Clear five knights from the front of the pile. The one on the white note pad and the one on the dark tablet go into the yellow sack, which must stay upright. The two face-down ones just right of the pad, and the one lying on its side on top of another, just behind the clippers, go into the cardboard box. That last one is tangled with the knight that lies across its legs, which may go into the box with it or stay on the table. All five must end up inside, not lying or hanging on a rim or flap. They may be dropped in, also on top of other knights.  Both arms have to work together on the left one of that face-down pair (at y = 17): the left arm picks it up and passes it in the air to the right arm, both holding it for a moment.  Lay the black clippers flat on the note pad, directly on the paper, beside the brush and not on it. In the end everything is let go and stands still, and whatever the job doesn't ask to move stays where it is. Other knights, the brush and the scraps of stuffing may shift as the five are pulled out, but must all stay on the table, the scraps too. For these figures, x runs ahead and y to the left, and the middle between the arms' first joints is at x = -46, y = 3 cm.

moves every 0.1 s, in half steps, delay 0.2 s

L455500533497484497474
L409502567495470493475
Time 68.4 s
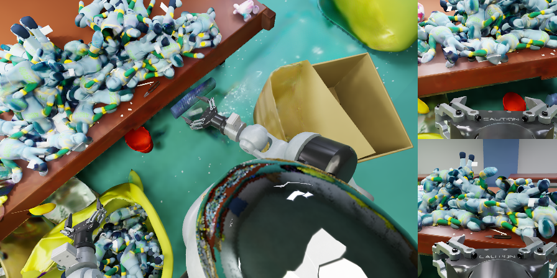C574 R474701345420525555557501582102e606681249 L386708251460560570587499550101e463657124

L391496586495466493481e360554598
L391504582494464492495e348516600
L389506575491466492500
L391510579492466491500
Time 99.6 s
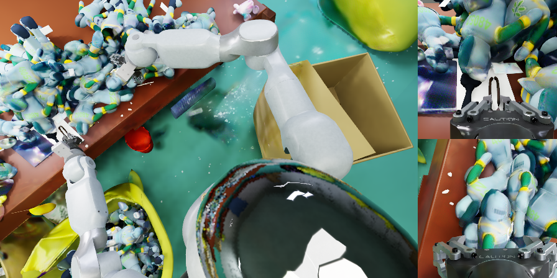C574 R405707384448581526431442543101e533631355 L335741328441552562572500569016e421678205

L503508497
L503508497
L503508497
L500500500
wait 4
L500500500502500501521
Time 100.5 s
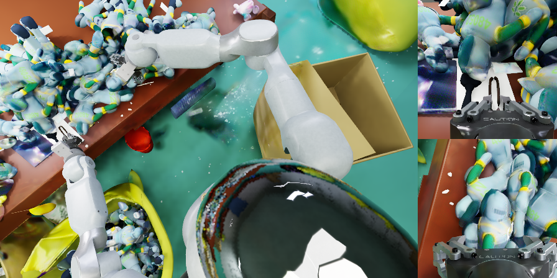C574 R405707384448581526431442543101e533631355 L335741328441552562572500569016e421678205

L500500500502500501521
L500500500500500500517
L499498502500500500505
hold
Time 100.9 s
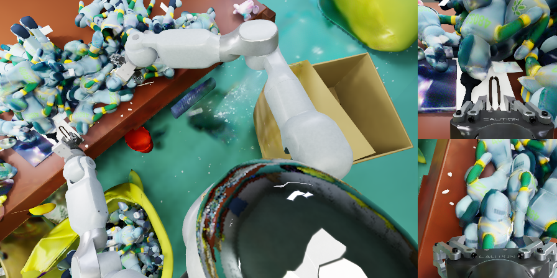C574 R405707384448581526431442543101e533631355 L335741328441552562572500569034e421678205

hold
hold
R491514505 L507476495
R480528512 L513454487
R477540512 L524442486497514497500
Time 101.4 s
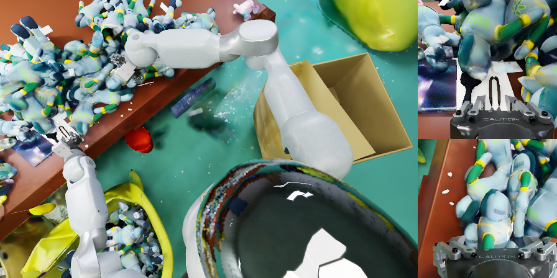C574 R404707384447581526431441543101e532631354 L336741327441553561572501569035e421677203

R480544515 L534444490489528494500
R483542514 L539448488482540493500
R486540514 L545446496481548492500
R487536513 L543454491478550489500
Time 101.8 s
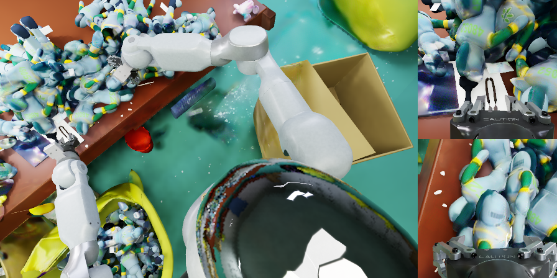C574 R399713386447581526431441543101e526634352 L342731324455560566584501555035e415671195

R488534511 L541460487476550491500
R491530511 L540480502484536494500e460434511
R492528509 L541506513490520497500e478458518
R498518506 L532516511494510498500
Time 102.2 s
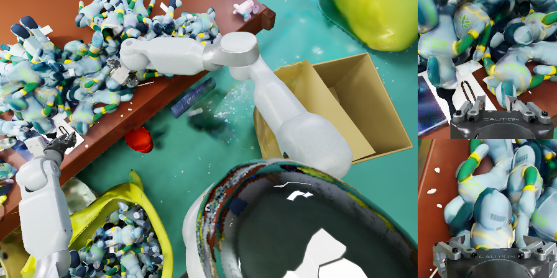C574 R395719388447581526432441543101e521636350 L351723323482572567597501525035e407659193

R502512501 L509504505
R504506501 L497496500
R504506498 L499496502
R504506498
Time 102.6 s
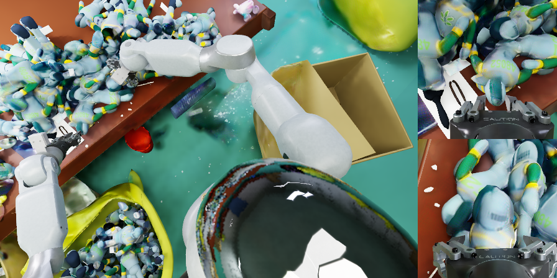C574 R395720389447581526432441543101e519637349 L356725325486574566598501520035e404655194

R504506498
R503504500
hold
hold
hold
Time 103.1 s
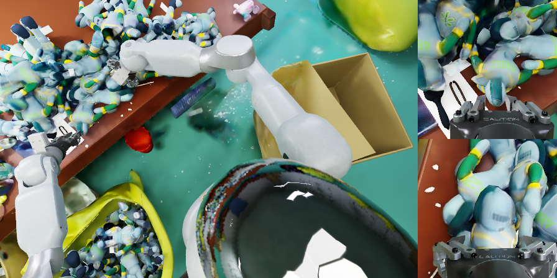C574 R395721389447581526431441543101e519638349 L356725325486574566598501520035e404655194

R500502500498500499460 L500500500500500500533
R500502500498500499460 L500500500500500500533
R500500500500500500460 L500500500500500500523
R497496497502500501463 L500500500500500500507
R494494501500500503472
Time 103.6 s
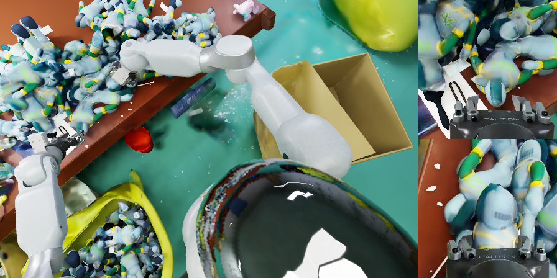C574 R396722389448582526431443543065e519638348 L356725325486574566598501520066e404655194

R494496501499500502475
R496496502499500502476
R496496502502500501476
R497484500505500504490
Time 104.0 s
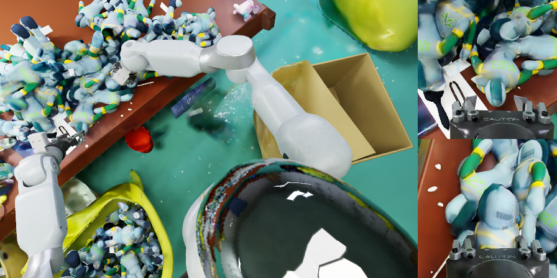C574 R396722389448582525431442543060e520638349 L356725325486574566598501520067e404655194

R497472500506500505490
R498462499506500508490
R500458500506500508490 Le490478500
R503458497506500508490 Le487474500
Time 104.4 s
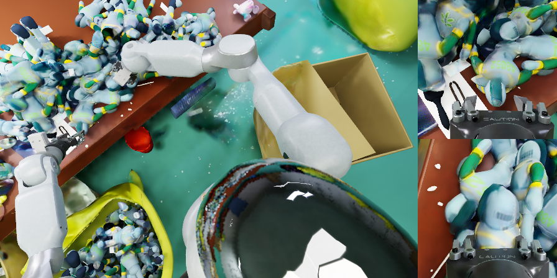C574 R396720389447580528432440542060e522637350 L356725325486574566598501520067e404654194

R505458497508500509490 L495500496
R507456495508498509490
R507458495508498506490
R506458492508500506490 Le489474501
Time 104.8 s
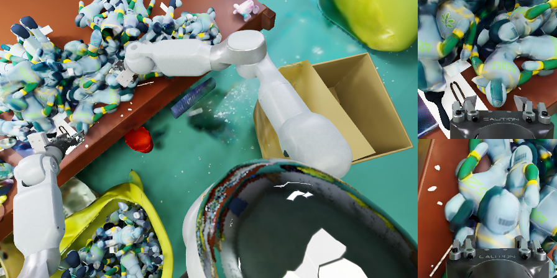C574 R399715388443576531435435540060e528636352 L355725325486574566598501520067e403651194

R506454489508500509490 Le487470503
R507454485508498509490 L494500498
R507452482508498509490
R506450477510498510490
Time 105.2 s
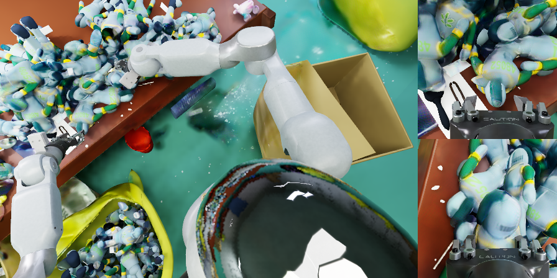C574 R403710386442574534437432538059e535635355 L356725325486574566598501520067e402649195

R506446471510496510490 Le490476502
R503440461508494512490 Le489472504
R503436456508494512490e535502505 L497498497
R505430447508496512490e534502502
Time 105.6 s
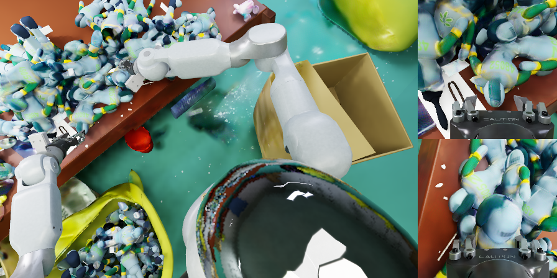C574 R408704383439569539440428535059e542634356 L356725325486574566598501520067e401647195

R511432442508496512490
R514426436511494515490
R517420439513496516490 Le491474505
R523410447512490517490 Le491472505
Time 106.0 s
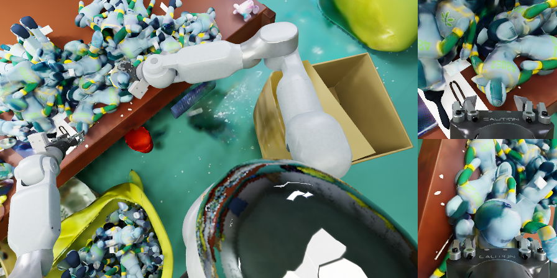C574 R411692374433562542445421529059e550634357 L356725325486574566598501520067e400645195

R528408450508484519490
R533404463504482517490e576500495
R535402467503480515490e576500493
R521438484501488508490
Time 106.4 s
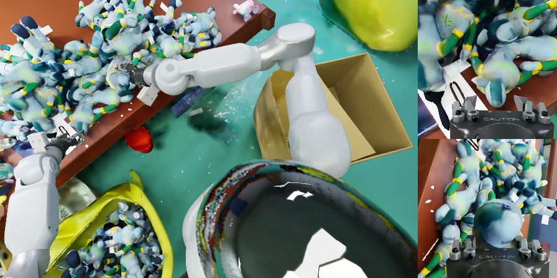C574 R416677365424552540452415520059e560635357 L356725325486574566598501520067e400643195

R508478496 Le495484503
R498498496 Le495486503
R500496497
R500496497
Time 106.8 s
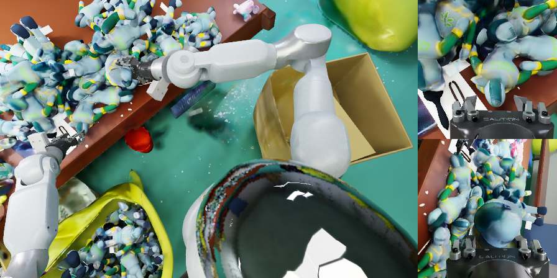C574 R419667363419548535455412516059e568635356 L356725325486574566598501520067e399642195

hold
hold
hold
hold
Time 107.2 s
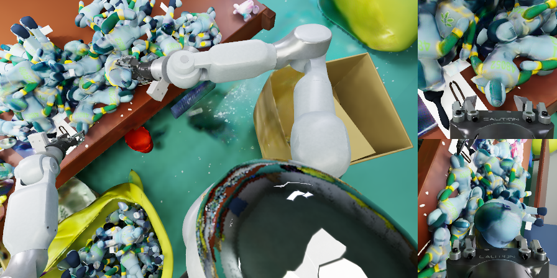C574 R419667362419548534455412516059e568635356 L356725325486574566598501520067e399641196

hold
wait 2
R550498521493506502490
R602494540486510507490
R630496553485514506490
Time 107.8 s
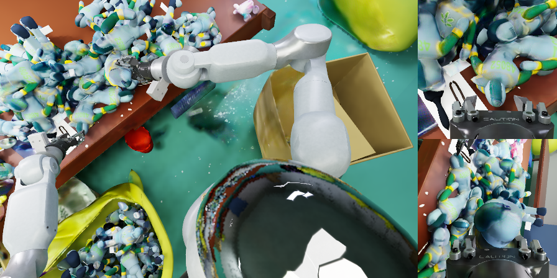C574 R422666363419548534456412518059e574633354 L356725325486574566598501520067e399641196

R628498543483514504490
R626494539484512507490
R628498543485512506490
R635502544489518501490e609430427
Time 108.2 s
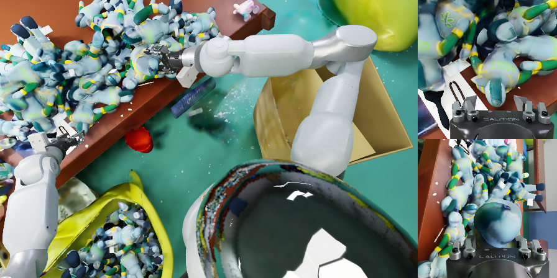C574 R448664373420548536463413533059e598625345 L356725325486574566598501520067e399641196

R638502543493522499490
R642506539497526497490
R647512538499530494490
R650514535499530494490e552390408
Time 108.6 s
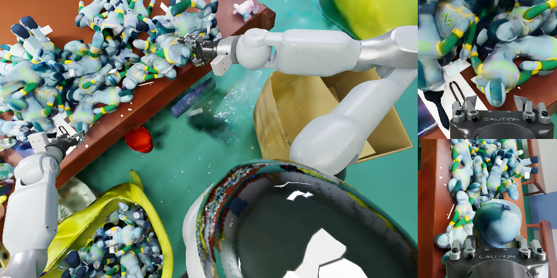C574 R476664383426549545470415543059e618609330 L356725325486574566598501520067e399641196

R651514533499530494490e538388407
R651518533501530493490
R650516532499530494490
R651514533499530494490
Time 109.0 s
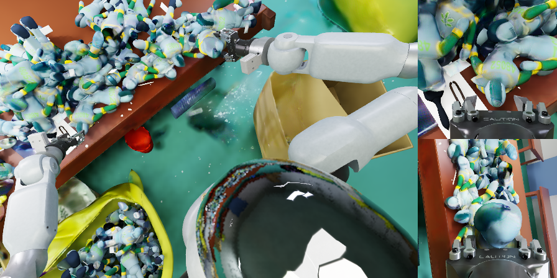C574 R506665390438551560478415548059e628591312 L356725325486574566598501520067e399641196

R651510536501532493490
R653510538501532496490e495442437
R653510538501532496490e490446446
R662514540501532493490
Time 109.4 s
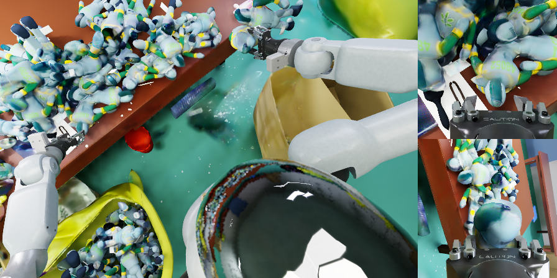C574 R535667397454552572486416552059e630579296 L356725325486574566598501520067e399641196

R657512539499532494490
R659510537499532494490
R657508536502532494490
R662510524502534494490
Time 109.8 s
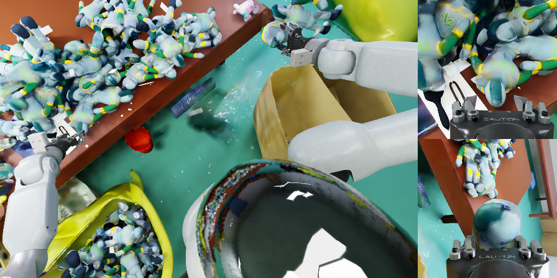C574 R566669404473554580494416554059e629572288 L356725325486574566598501520067e399641196

R663514512501534496490e490478481
R664516495482532500490e479464478
R663522481462530502490
R664512474458528504490
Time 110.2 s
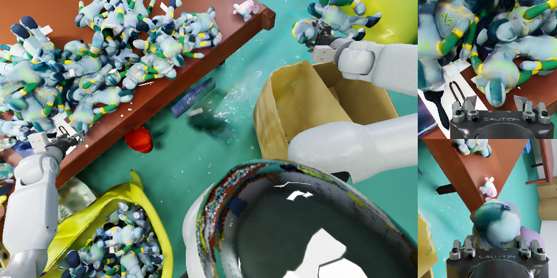C574 R596673406491559581506420559059e627568283 L356725325486574566598501520067e399641196

R657512466457528506490
R655524456455530504490
R649532454455530504490
R626558451454530506490
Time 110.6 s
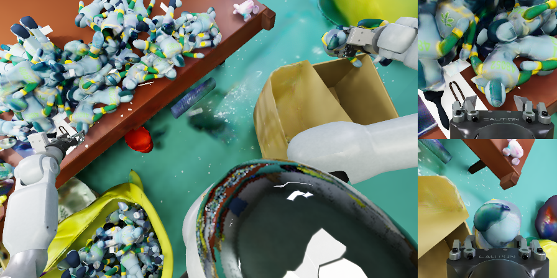C574 R626678398501582557524444579059e623563284 L356725325486574566598501520067e399641196

R609574452454530506490e493522587
R575592453454526506490e494538599
R561600457456526503490
R537608461461524504490
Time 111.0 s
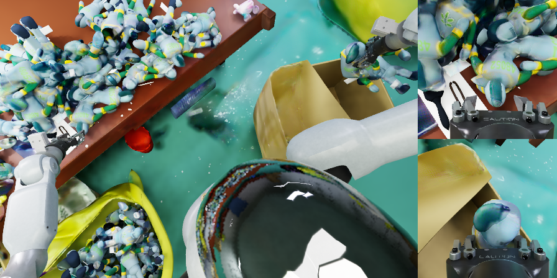C574 R644693387503597526542475587059e622568298 L356725325486574566598501520067e399641196

R525610463463522504490
R521612465463522504490
R521612465463522504490
R521564481479514501490
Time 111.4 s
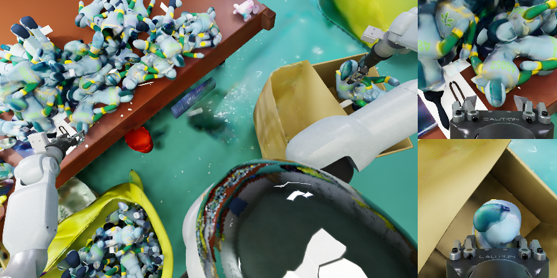C574 R647717379500600497556502583059e622582315 L356725325486574566598501520067e399641196

R521516497495506496490
R520490501
R510496498
R507500495
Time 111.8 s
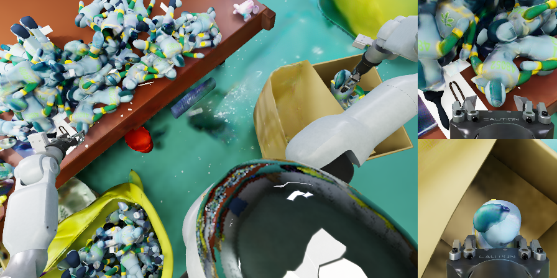C574 R649725377499599489561509579059e621592323 L356725325486574566598501520067e399641196

R507500495
R505500497
hold
hold
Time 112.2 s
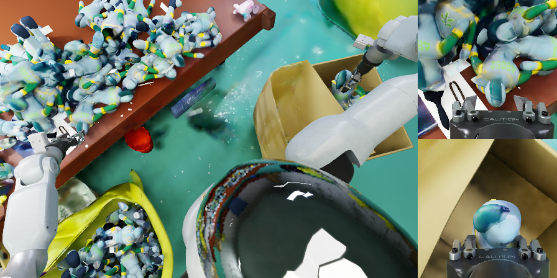C574 R649725376499599488561510578059e621592323 L356725325486574566598501520067e399641196

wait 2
R502500501500500500540
R502500501500500500540
R500500500500500500537
R497500497499498502517
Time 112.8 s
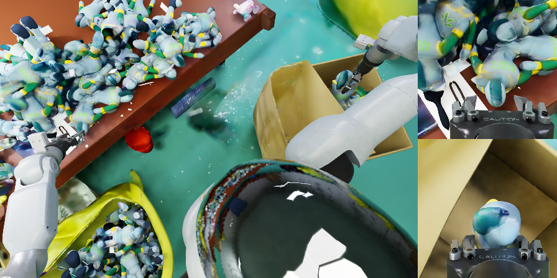C574 R650725376500599489562509578074e621592323 L356725325486574566598501520067e399641196

R497500500499498502505
R499502502
hold
hold
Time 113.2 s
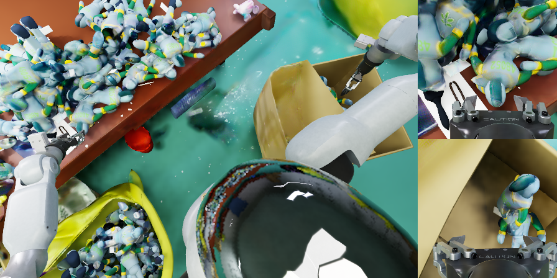C574 R650725376499599488561510578101e621592323 L356725325486574566598501520067e399641196

hold
hold
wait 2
R499448533512488505467
R497398567525474510467
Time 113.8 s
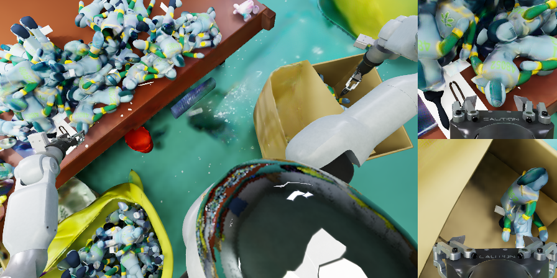C574 R650725376499599488561510579101e621590322 L356725325486574566598501520067e399641196

R492372589534468512476
R476382589534466515493
R433410588534462518500
R409430588536462516500
